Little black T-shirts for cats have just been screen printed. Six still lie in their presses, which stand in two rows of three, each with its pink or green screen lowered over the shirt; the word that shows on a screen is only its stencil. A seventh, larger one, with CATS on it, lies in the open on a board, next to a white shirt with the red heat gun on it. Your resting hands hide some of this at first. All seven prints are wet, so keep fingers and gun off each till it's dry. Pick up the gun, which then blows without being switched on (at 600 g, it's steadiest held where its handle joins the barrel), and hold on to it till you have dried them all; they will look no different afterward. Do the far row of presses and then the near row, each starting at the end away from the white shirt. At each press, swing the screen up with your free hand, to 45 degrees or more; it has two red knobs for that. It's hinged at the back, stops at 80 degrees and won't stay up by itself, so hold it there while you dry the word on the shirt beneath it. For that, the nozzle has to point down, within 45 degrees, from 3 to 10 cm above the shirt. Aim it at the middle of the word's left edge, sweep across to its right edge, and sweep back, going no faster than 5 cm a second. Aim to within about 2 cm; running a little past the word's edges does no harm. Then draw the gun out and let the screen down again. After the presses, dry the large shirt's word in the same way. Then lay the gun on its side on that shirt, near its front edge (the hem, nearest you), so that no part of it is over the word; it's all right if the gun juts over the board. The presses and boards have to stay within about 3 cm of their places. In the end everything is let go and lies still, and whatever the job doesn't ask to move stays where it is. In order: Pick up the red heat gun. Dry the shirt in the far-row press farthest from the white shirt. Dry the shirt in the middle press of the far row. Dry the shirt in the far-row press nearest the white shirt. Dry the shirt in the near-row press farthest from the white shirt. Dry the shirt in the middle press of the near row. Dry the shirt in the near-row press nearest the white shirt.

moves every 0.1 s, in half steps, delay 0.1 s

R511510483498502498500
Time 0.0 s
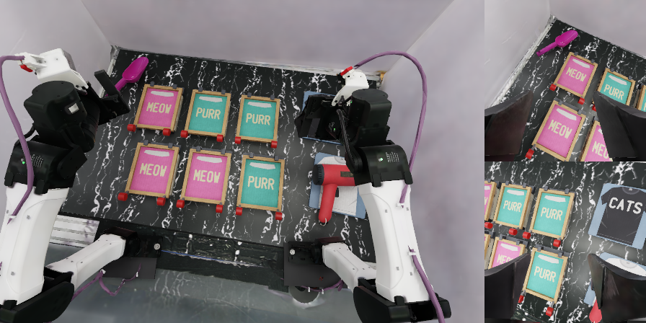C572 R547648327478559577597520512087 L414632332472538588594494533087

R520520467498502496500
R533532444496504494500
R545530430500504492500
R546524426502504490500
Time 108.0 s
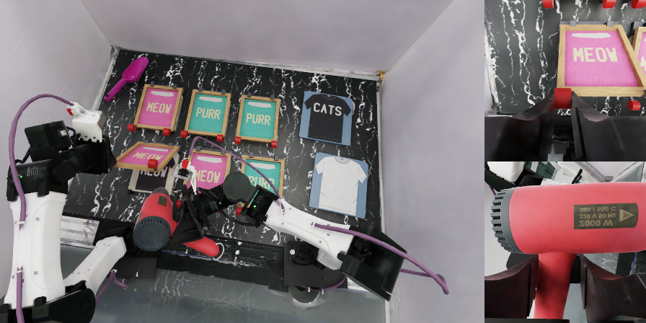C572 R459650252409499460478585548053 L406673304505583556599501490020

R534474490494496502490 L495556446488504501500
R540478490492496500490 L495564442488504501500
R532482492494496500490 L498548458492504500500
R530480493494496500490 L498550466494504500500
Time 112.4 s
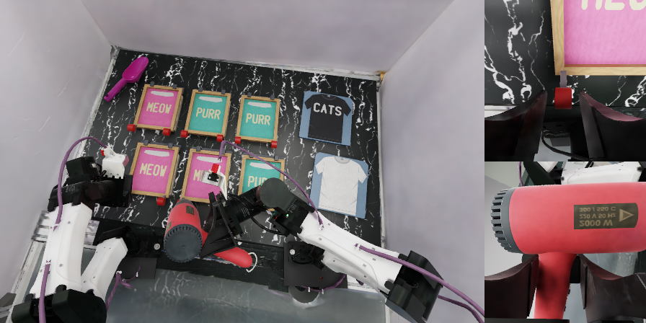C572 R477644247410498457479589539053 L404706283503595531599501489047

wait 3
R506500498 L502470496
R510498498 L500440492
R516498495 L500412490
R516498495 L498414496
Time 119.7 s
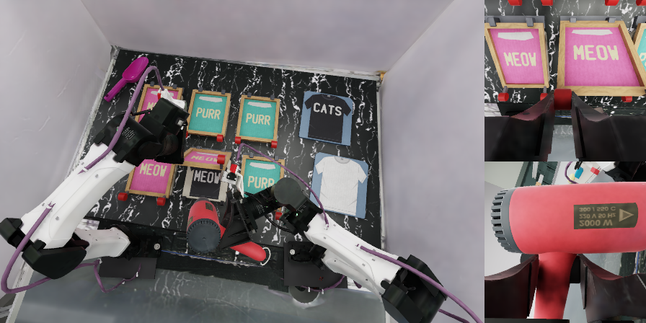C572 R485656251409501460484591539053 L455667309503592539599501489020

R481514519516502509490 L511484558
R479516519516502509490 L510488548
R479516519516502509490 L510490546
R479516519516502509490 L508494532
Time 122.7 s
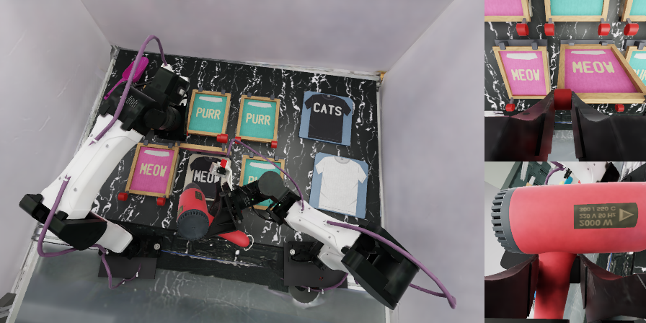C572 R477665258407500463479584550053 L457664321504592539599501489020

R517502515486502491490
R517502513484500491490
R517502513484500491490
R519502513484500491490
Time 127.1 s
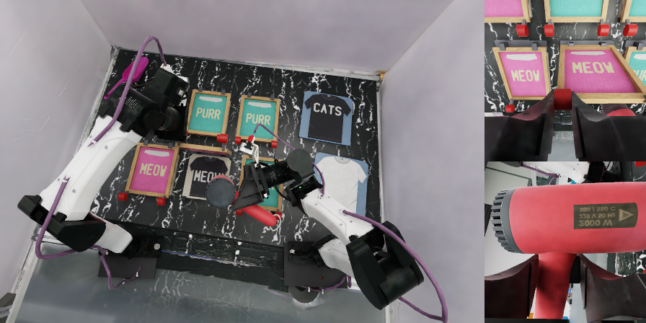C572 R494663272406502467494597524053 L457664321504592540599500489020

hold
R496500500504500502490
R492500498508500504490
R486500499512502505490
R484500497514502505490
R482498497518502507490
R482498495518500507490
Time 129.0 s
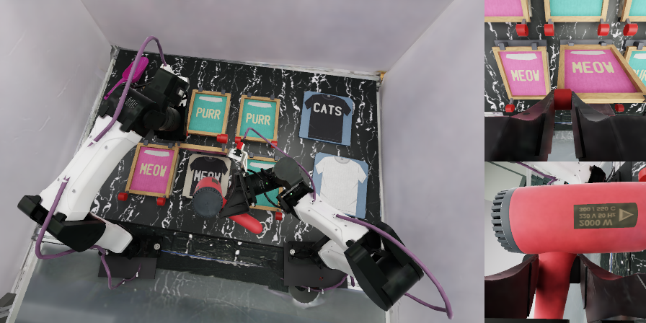C572 R486664268405501469489593536053 L457664321504592540599500489020

R479490483523498513490
R479490483523498513490
R479488483521498513490
R479488483523498513490
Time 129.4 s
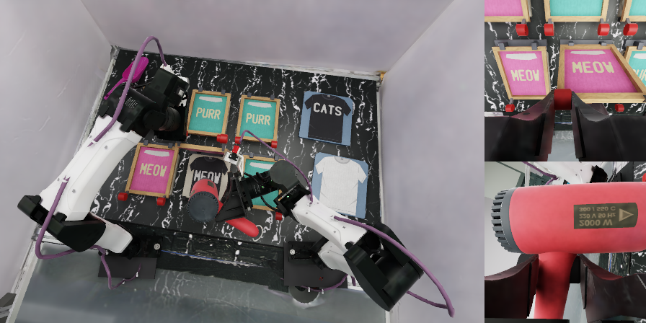C572 R483664266405501468488591540053 L457664321504592539599500489020

R479488483523498513490
R481486483523498515490
R481486483523498515490
R481484483523498515490
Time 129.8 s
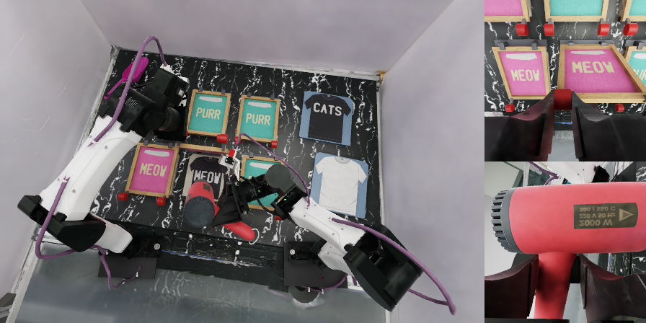C572 R480664263405501468486589543053 L457664321504592539599500489020

R479486481525498517490
R479488481525498517490
R479490481527498517490
R479492481527498517490
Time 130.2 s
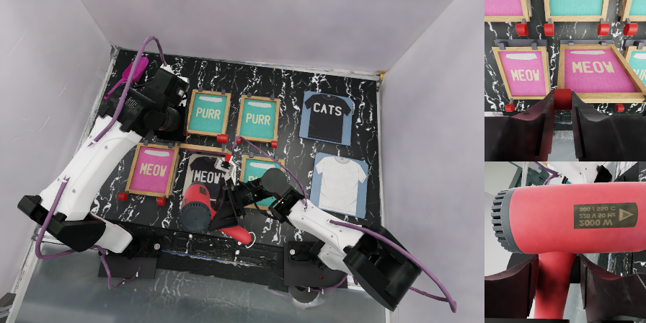C572 R478665261406501467485588546053 L457664321504592539599500489020

R477494481529498517490
R477496481529498517490
R502484494523500511490 L502500502
R526474507516504507490 L504498504500502500500
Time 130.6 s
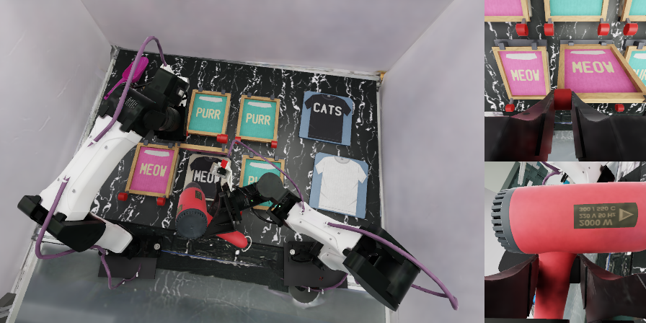C572 R476665258406501466482584551053 L457664321504592539599500489020

R555460515510510502490 L504498504
R575446518506512498490 L504498504
R585444510502512496490 L502498504
R586456502496510492490 L502498504
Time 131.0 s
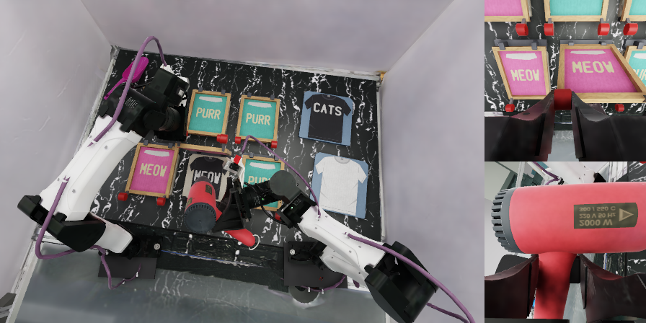C572 R483660262403502475488584554053 L456664321504592539599500489020

R584476494487510487490 L499502482
R582490490481510483490 L498508458
R568498489479508483490 L493518432
R553502487481506485490 L494526420
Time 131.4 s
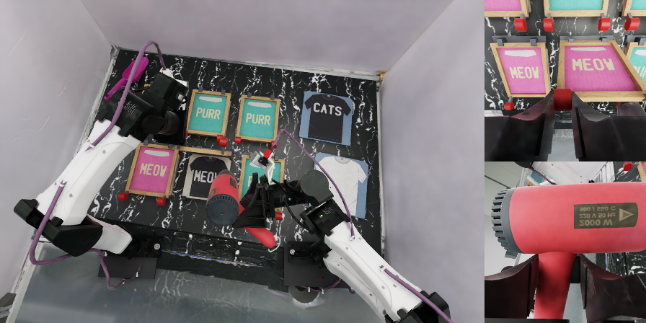C572 R495654264401504486496585552053 L456664319504592539599500489020

R541500488483504489490 L494528426
R527498489490498492490 L498518458506500498500
R524488493494498496490 L500520468512500497500
R522480495498498498490 L501522470514500495500
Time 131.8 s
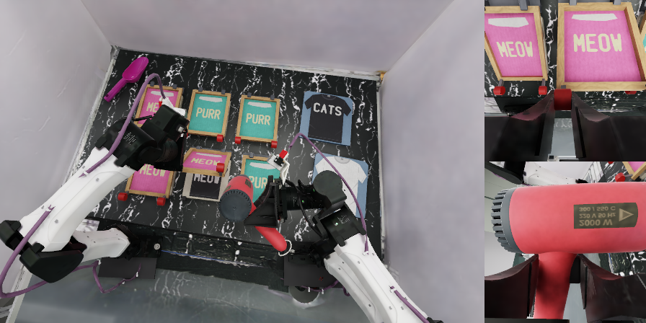C572 R503656265401511496508591541053 L454671301503595532599500488020

R524474497498500498490 L500530458518500495500
R518468495 L501516480520498495500
R516462495506496502490 L501518486522498495500
R514462497506496502490 L501522484522498495500
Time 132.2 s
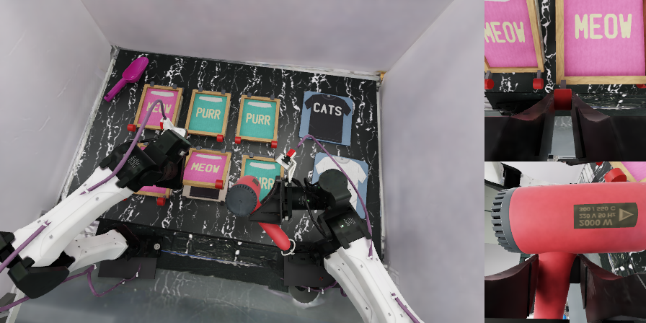C572 R506657267401514502514593534053 L453679291503595530599500488020

R516460501506498502490 L501536472520498495500
R512462497508496502490 L501520486520498495500
R512462497508496502490 L501524488518498495500
R512464499508496502490 L501534486516500495500
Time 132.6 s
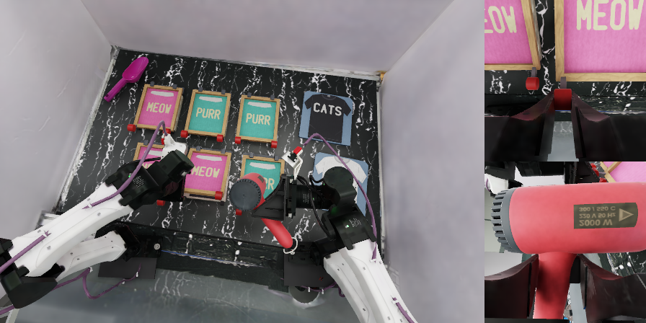C572 R508656269402516508518594530053 L452687285503594533599501488020

R512464503506498502490 L501548478514500495500
R510464502508496502490 L501534486514500495500
R508464500508496502490 L504526494512500495500
R508464500508494502490 L506522498510500496500
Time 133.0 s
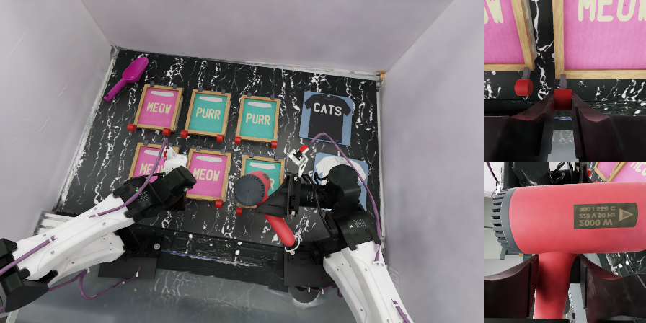C572 R510655271403518513521594527053 L452697280503594535599501488020

R508466500508494502490 L504524496508500496500
R506466500508494504490 L504518498508500496500
R504468498508492504490 L504510500508500496500
R502470496508492504490 L504504502508500496500
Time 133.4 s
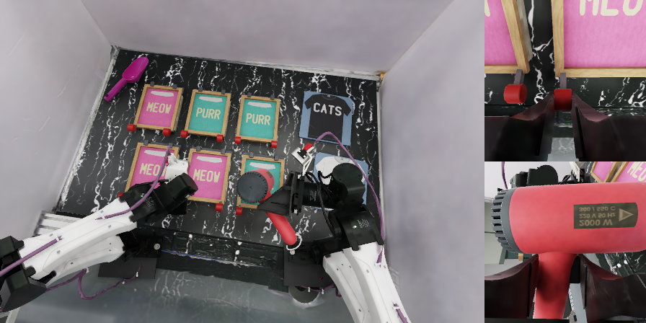C572 R512655273403520516523594526053 L452703279504593536599501489020

R502468494508490504490 L504498502508500498500
R502466494510490504490 L504498502506500498500
R504464496510490504490 L504498502506502498500
R506464498510492504490 L504502500
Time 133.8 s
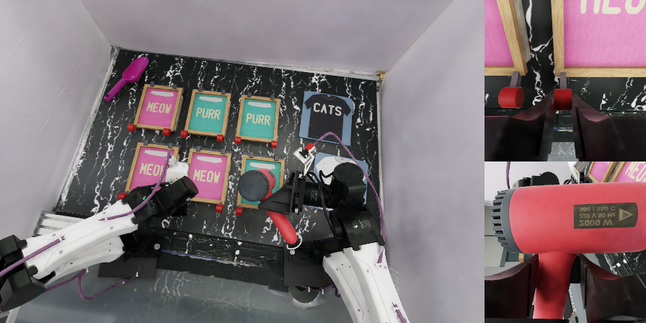C572 R513655273404521518525594524053 L452706278504593537599501489020

R508466500508492504490 L504504500
R504466496508490504490 L502498502504502498528
R500468492508488504490 L502498500502502498528
R495468488508486506490 L506494504504500498522
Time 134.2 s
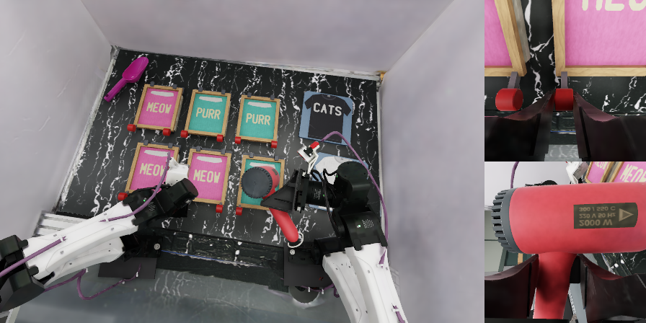C572 R514655275405522521527593523053 L451708277503593537599501489036

R495468488508484506490 L515486511506500494500
R495468488510484506490 L515484513508500494500
R495466488510484506490 L515484513508500494500
R495468486510486506490 L515484513506500494500
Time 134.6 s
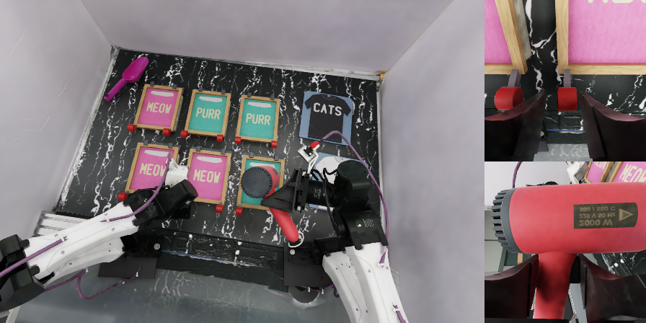C572 R514654275405523521527593524053 L450708276502593536599502489048

R495476484506486506490 L515484513506500494500
R497486482502488506490 L515486513506500496500
R497494486498490504490 L515486513506500496500
R500498492498494502490 L513486511506500496500
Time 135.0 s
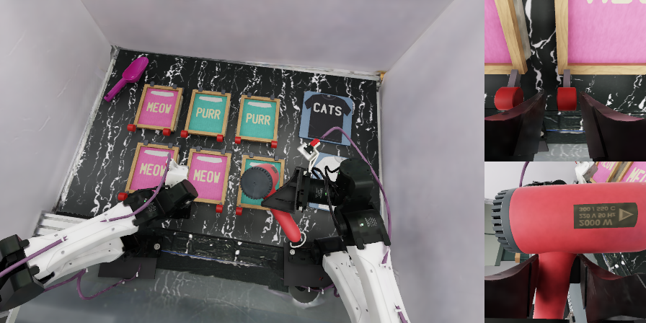C572 R514651274404520518524593529053 L450708277503593536599501489048

L508490510506500496500
L502496506
hold
hold
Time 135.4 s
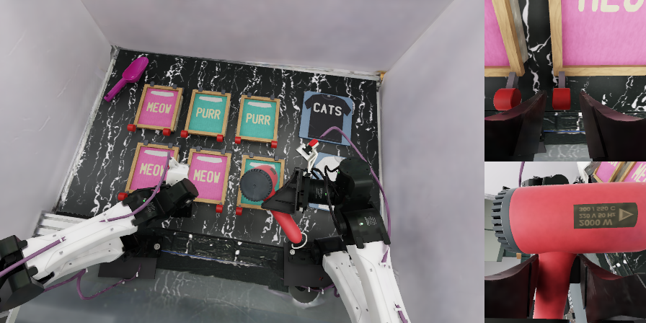C572 R514650273403519515523593529053 L452707278505592538599499489048

hold
hold
hold
hold
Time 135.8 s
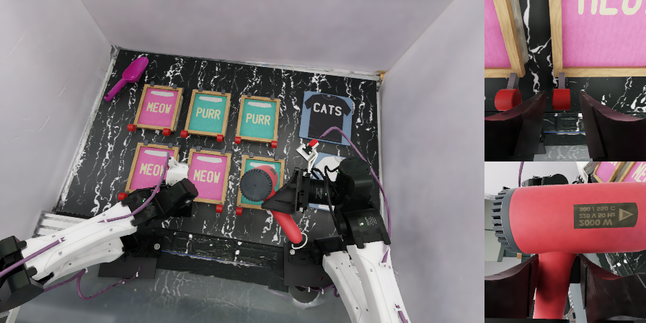C572 R514650273403519515523593529053 L452706278505592539599499489048

R504500504500504500490 L498472494
R508500508500506498490 L497444488
R512500509500508496490 L495416486
R510500510500508498490 L491428486
R512502509500508496490 L491434484498498508500
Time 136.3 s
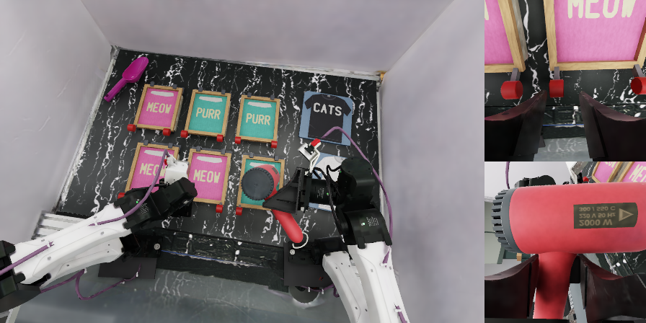C572 R515650274403520517524593528053 L454697278509591541599496487048

R515504511498510494490 L493440480499498512500
R519504515498512494490 L503426482502496510500
R521502517498516492490 L529442483504494508500
R523506519498516492490 L545468480504492510500
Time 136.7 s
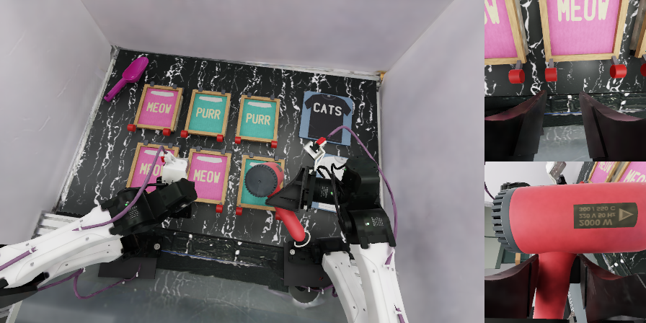C572 R517649275405521521527592528053 L458685277511589544599495486048

R523508519496518490490 L559490477505492512500
R517510515496514492490 L541500486502492510500
R519512515496514492490 L546502492504490506500
R521512515496516490490 L554504493508490504500
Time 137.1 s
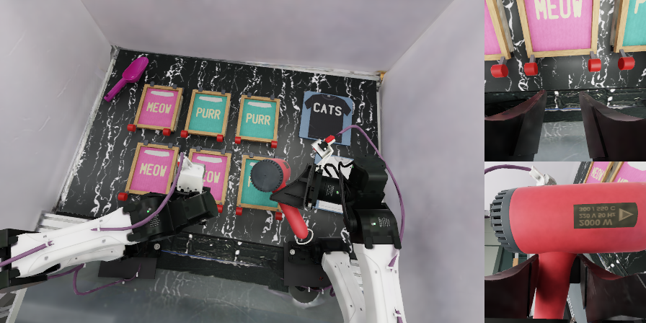C572 R520648278407524527531592526053 L468682273509588546599498484048

R525512519496518490490 L572508491510490504500
R519510515496516490490 L556512491508494504500
R519512513496514490490 L556518495508492502500
R521512513494514490490 L562518501510492500500
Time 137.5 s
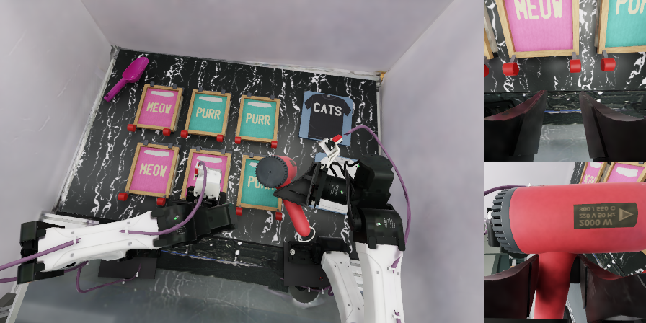C572 R523649280410527533535591523053 L478684271508587549599500485048

R527510517496518490490 L582522500512492497500
R523510515496516492490 L568522499510494500500
R521512511496514490490 L560534503510494500500
R520510509496512490490 L557542509512494497500
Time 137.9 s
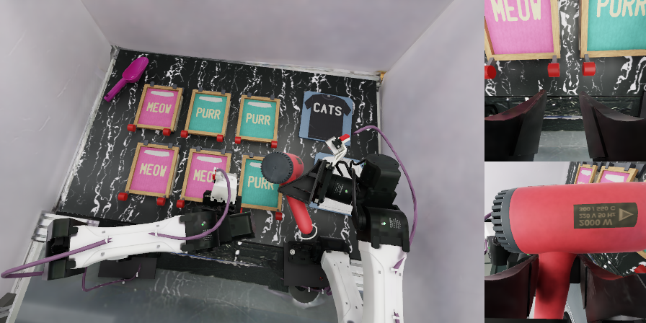C572 R526649282413530539540589520053 L488688270507585553599500486048

R525508511496514490490 L565550511512494497500
R523510511496512492490 L552544507510496498500
R520512507496512492490 L539546512510496498500
R516512503494510494490 L525542517510496496500
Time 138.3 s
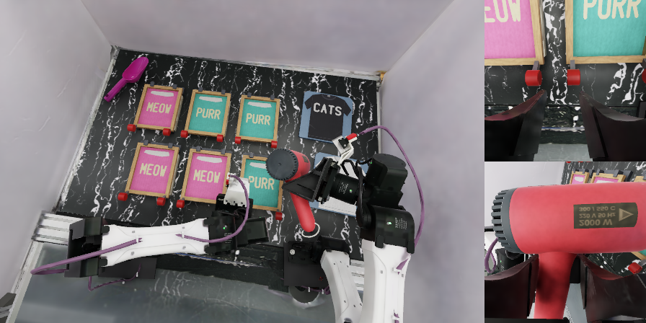C572 R529648283416533544544588518053 L496695270506583556599501487048

R514510501496508494490 L517546519510496498500
R514508503496508494490 L505558516508496504500
R512508503496506494490 L495560514506496508500
R510508502496506496490 L493554512506496508500
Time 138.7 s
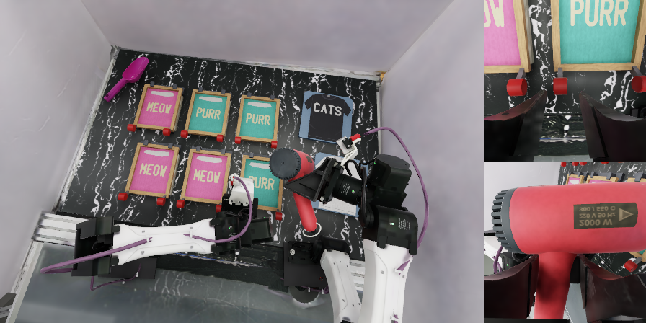C572 R530649284419535546547587516053 L500699272510580559599497488048

R508508502496506496490 L491544512506496506500
R508510500496504498490 L490540510506498506500
R512508501496506496490 L486534509504498508500
R518506501496508496490 L484530507502498510500
